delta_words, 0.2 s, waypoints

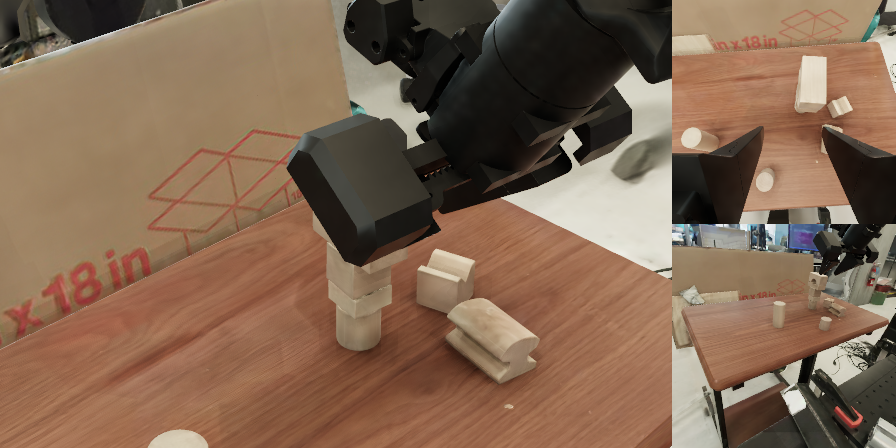R 40 318 501, -37 83 42, 77 2 64, 54. Camera 457, 0 54 84, 100 0 0

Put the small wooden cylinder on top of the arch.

R right 19 down 33 near 57 ccw 1 close 1
